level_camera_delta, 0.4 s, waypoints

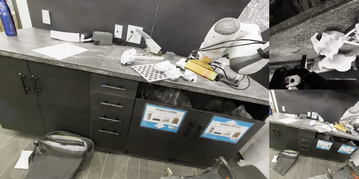R 399 252 700, 27 72 64, -85 -13 51, 88. Camera 347, 9 53 84, 99 -17 0

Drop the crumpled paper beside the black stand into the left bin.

R508493526500502507499
